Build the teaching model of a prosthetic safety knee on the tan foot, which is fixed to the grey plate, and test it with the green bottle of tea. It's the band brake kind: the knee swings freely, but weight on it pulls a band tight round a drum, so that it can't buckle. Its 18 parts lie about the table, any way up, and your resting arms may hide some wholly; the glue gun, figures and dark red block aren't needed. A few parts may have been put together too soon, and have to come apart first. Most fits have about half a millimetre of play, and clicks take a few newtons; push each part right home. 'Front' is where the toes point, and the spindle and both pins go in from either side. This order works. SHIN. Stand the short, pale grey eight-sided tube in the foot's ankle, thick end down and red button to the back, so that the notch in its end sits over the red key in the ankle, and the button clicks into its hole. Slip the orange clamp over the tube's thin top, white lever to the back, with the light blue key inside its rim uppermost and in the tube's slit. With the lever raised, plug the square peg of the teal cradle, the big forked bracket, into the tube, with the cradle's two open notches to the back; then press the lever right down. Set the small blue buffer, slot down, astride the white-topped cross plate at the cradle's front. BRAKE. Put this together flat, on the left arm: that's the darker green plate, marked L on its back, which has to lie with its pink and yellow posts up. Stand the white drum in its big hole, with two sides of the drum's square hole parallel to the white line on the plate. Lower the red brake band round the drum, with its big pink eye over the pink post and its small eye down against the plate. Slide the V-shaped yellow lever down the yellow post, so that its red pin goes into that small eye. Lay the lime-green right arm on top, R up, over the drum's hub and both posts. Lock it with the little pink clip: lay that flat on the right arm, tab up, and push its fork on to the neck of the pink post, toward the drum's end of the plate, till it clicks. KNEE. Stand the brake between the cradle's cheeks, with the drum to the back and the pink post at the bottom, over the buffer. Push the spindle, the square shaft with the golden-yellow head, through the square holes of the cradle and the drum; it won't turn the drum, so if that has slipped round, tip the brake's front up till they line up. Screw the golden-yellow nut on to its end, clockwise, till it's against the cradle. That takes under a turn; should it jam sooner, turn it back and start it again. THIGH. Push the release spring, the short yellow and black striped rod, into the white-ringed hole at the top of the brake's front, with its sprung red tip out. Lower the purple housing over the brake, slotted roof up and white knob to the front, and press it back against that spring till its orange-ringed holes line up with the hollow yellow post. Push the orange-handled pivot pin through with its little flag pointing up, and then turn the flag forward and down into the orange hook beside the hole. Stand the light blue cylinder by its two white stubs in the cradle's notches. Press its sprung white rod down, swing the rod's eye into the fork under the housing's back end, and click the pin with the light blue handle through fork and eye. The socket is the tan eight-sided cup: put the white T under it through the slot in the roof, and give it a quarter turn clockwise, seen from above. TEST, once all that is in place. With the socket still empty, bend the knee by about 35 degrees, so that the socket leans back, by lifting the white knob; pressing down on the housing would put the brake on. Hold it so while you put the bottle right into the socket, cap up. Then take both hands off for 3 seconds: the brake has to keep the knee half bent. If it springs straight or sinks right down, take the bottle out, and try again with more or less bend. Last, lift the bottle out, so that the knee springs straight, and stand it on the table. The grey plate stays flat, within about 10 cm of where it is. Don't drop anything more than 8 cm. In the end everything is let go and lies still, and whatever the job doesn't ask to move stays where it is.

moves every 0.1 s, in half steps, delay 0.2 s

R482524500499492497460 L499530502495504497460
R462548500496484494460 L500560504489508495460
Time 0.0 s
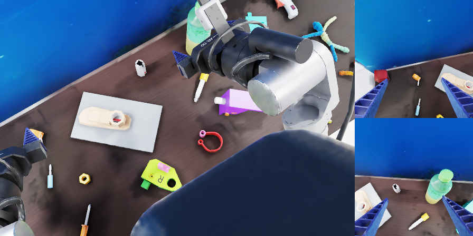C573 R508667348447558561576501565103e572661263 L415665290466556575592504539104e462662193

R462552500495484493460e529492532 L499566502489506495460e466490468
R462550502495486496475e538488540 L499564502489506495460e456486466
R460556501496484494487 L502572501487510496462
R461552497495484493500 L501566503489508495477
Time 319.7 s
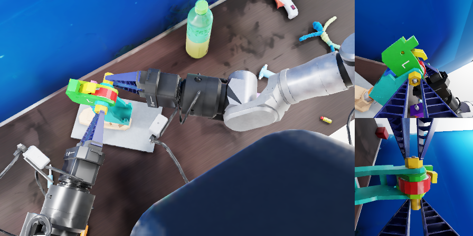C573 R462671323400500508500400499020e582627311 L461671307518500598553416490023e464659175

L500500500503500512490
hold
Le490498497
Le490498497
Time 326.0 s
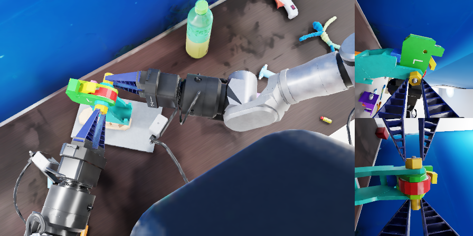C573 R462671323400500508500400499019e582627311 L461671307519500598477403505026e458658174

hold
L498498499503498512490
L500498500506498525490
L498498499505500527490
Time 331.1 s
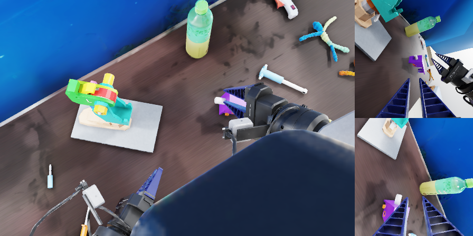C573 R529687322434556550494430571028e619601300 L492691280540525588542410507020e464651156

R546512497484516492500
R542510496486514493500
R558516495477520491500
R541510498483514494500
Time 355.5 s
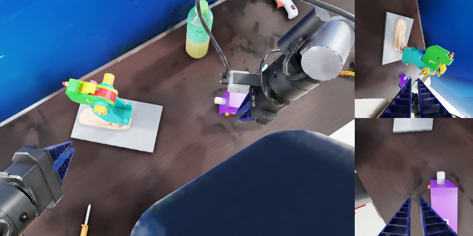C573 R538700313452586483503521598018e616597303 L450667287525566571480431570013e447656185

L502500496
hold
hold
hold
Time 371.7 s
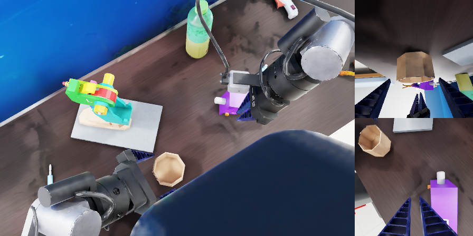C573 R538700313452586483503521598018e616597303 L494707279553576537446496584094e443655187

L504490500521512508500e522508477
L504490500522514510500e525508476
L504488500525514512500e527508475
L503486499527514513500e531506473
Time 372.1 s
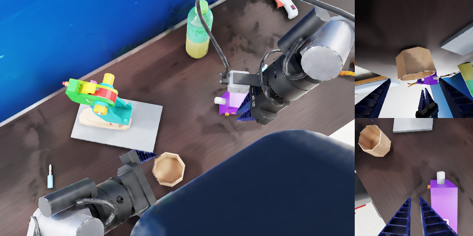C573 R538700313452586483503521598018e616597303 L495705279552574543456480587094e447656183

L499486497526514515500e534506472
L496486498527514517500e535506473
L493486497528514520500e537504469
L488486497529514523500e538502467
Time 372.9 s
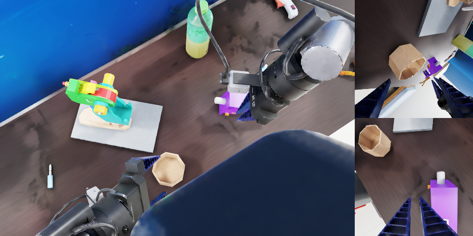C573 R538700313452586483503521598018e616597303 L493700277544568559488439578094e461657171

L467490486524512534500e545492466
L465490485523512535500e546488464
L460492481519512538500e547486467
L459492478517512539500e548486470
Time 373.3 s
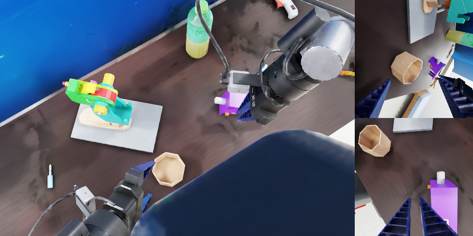C573 R538700313452586483503521598018e616597303 L487698275534566567513426566094e470656164

L457492475514510540500e548482470
L454494471511510541500e547480471
L453494469509512542500e545480475
L452494466506512543500e544480477
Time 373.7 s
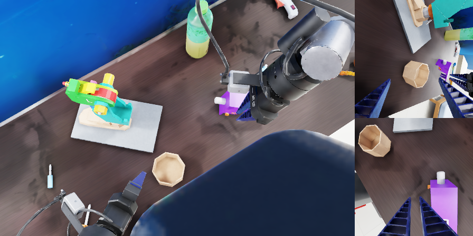C573 R538700313452586483503521598018e616597303 L478697270522566572541427555094e479653158

L451494463502512541500e543478479
L452496461501510540500e541478480
L453496460498510541500e540476481
L455496459496512540500e539476483
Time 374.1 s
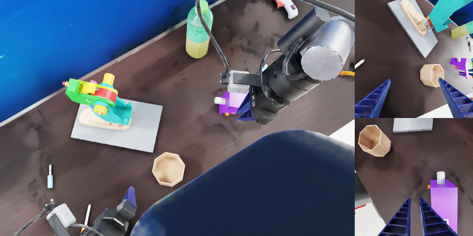C573 R538700313452586483503521598018e616597303 L469696263508568573567442547094e488649153

L457494460493512537500e536478486
L458494458493510534500e532478489
L463494458492512531500e532478489
L464494459491510529500e530478492
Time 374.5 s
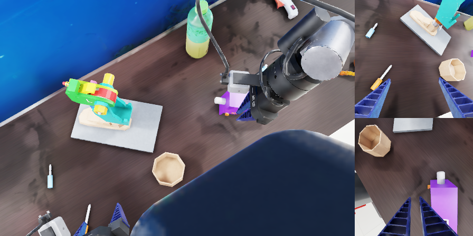C573 R538700313452586483503521598018e616597303 L460696254495571570584465541094e495644150

L467492462489508528500e526480492
L473490465488506525500e522484495
L480488468485504522500e516488499
L483486472482502518500e513494502
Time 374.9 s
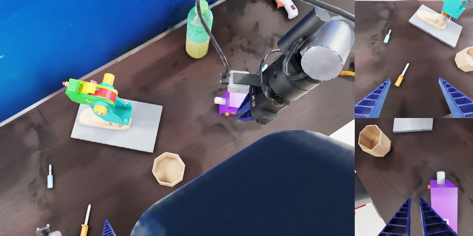C573 R538700313452586483503521598018e616597303 L454696248488571569592482534094e500640148

L489484477482502514500e507500503
L493482483483500512500e502504505
L495482487484500510500e500506504
L498484490483496503500e495510506
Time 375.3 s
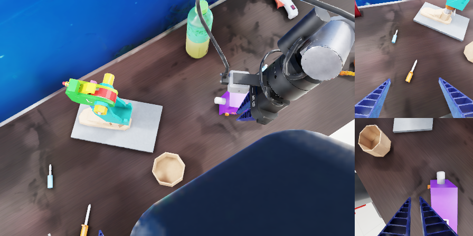C573 R538700313452586483503521598018e616597303 L450696242483571568595495530094e504636147

L501484498484496501500e489516508
L501484498484496501500e489516508
L501484498484496501500e489516508
L501484498484496501500e489516508
L501484498484496501500e488516507
L503484499484496501500e488516507
L503484499484496501500e488516507
L503484499484496501500e488516507
L503484499484496501500e488516507
L503484499484496501500e488516507
L503484499484496501500e488516507
L503484499484496501500e488516507
L503484499484496501500e488516507
L503484499484496501500e488516507
L503484499484496501500e488516507
L503484499484496501500e488516507
L503484499484496501500e488516507
L503484499484496501500e488516507
L503484499484496501500e488516507
L503484499484496501500e488516507
L503484499484496501500e488516507
L503484499484496501500e488516507
L503484499484496501500e488516507
L503484499484496501500e488516507
L503484499484496501500e488516507
L498526495499510511460
L496550489499520520460
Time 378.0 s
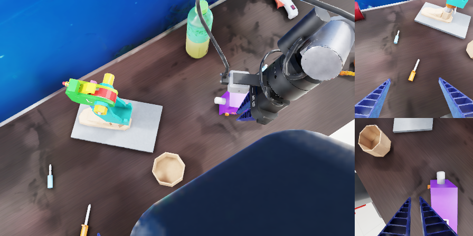C573 R538700313452586483503521598018e616597303 L449696241481570568596497529094e505635146

L504544487497514510460e453484464
L503538490496512509467e449488467
L503538495498516514479
L503542495498514513491
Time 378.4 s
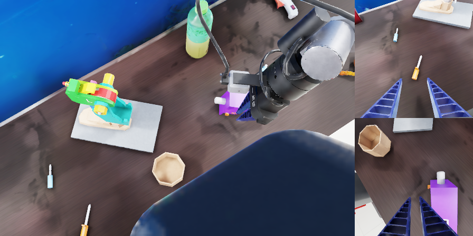C573 R538700313452586483503521598018e616597303 L447702240480569570598507520044e500633142

L502526496497508505500
L501520503499504502500e474504494
L500520504501504503500e473506496
L502522505498506504500
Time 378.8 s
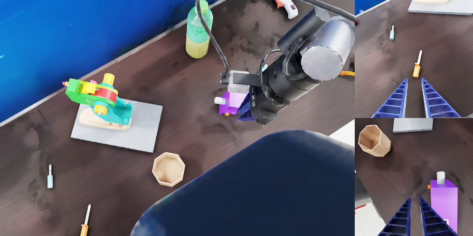C573 R538700313452586483503521598018e616597303 L447708239480568571598514513029e494633139

L502518505
L502516505499504502500
L501516503
L501514503499504502500
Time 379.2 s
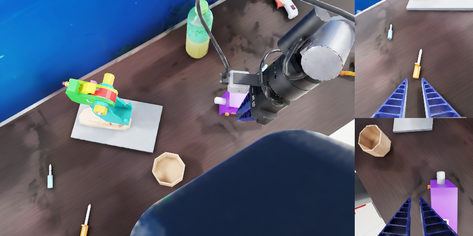C573 R538700313452586483503521598018e616597303 L447711240481568571598517511029e491634139

L502514505
L503510504
L502504501e488498497
Le489498495
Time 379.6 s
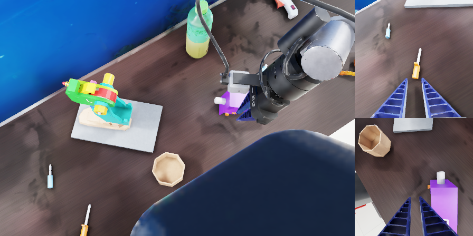C573 R538700313452586483503521598018e616597303 L447714240481568571598517509029e490635140

hold
hold
hold
hold
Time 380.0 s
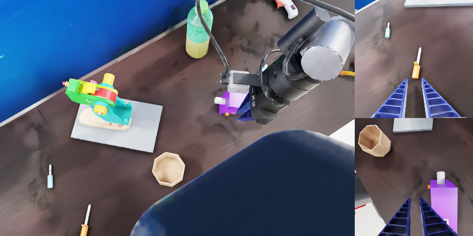C573 R538700313452586483503521598018e616597303 L447714240481568571598517509029e489635140

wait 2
L499508506
L498514513501502503500
L498514514
L498508508
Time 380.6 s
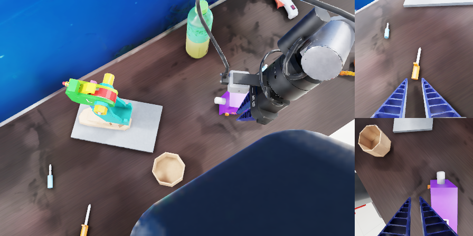C573 R538700313452586483503521598018e616597303 L447715241482568571598518508029e488636140

L498506508
L498508508
L499508511
L499510511
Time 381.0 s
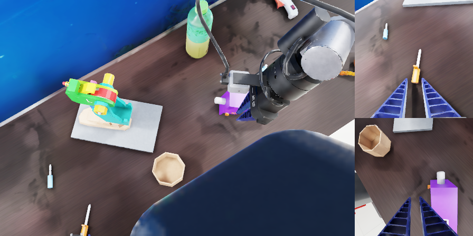C573 R538700313452586483503521598018e616597303 L446717243481567572598519508029e487638142

L500508509e487508505
L500506504500500500471e487502500
L499502502500500500471
L500500500500500500484
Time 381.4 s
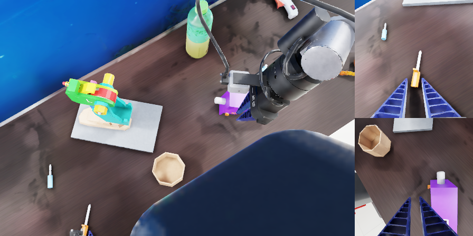C573 R538700313452586483503521598018e616597303 L446718245481567572598519508023e486640143

L500500500500500500487
L500500500500500500487
L500500500500500500487
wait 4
R521498521509502504540
R537494538517502506540
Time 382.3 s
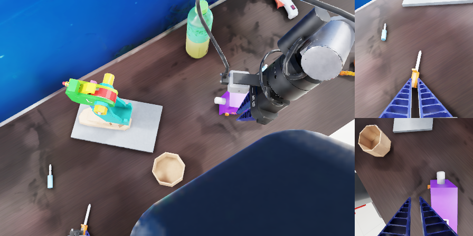C573 R538700313452586483503521598018e616596303 L446719245481567572598519508013e486640143

R539496534515502505535
R526498524513502506516
R524502525512504503506
R523502522510502503500
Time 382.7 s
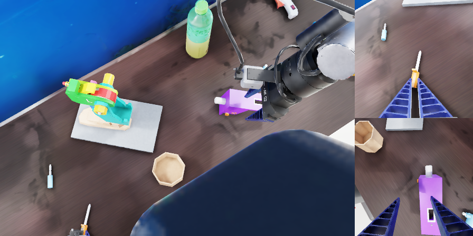C573 R543699319449586490503513599060e619592301 L446719245481567572598519508013e486640143

R516500517509500504500
R514500513505502503500
R506506510504502502500
R502508510
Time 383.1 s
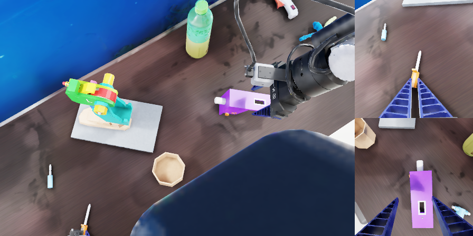C573 R547699323447585498504505600065e620589299 L446719245481567572598519508013e486640143

R501510507504500502500
R501510507
R501512507504500502500
R501512507
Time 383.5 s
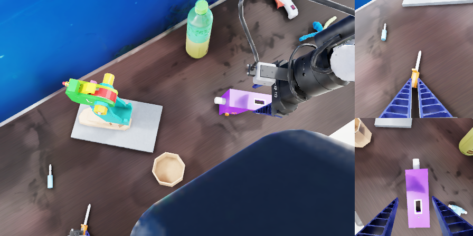C573 R548701325446584500504503600065e620590299 L446719245481567572598519508013e486640143

R501508503502500501500
Re506510492
Re505508494
hold
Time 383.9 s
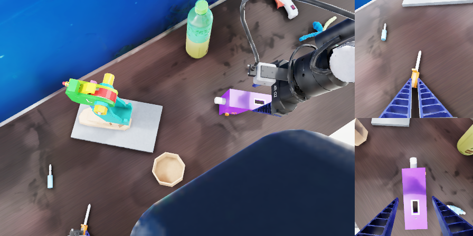C573 R549702326445584502504501600065e621591298 L446719245481567572598519508013e486640143

hold
hold
hold
hold
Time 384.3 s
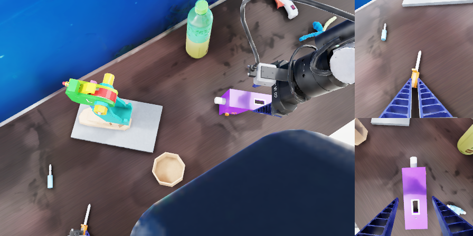C573 R549702326445584502505501600065e621592298 L446719245481567572598519508013e486640143

R492512498
R485520499502500501500
R485522499
R493512501
R495510502
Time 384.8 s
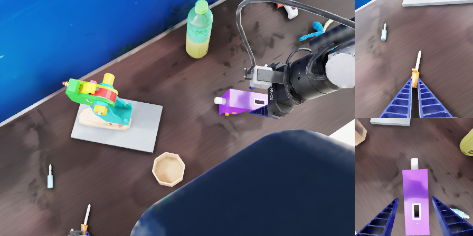C573 R547705326445583502504500600065e621595298 L446719245481567572598519508013e486640143

R494512504
R493512501
R495512502
R496512500
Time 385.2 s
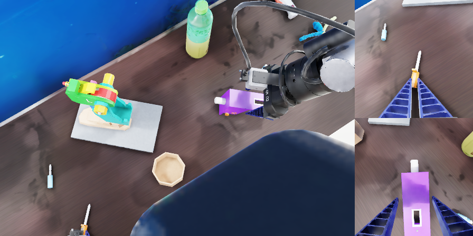C573 R545707326445583502504500600065e620598299 L446719245481567572598519508013e486640143

R496512500
R497510501
R499504502501500498460
R502502501501500498460
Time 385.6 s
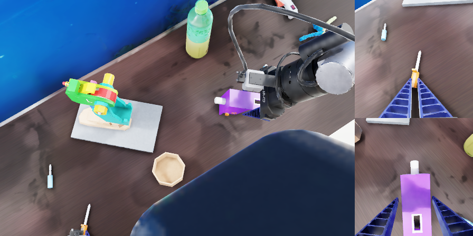C573 R543709326445583502504500600065e619600299 L446719245481567572598519508013e486640143

R501500498500500500460
R503500499500500500460
R502500501500500500460
R502500501500500500460
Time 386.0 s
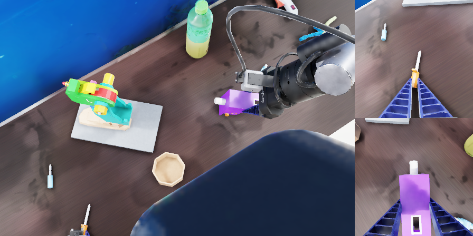C573 R543710326445583503504500600048e619601299 L446719245481567572598519508013e486640143

hold
hold
hold
hold
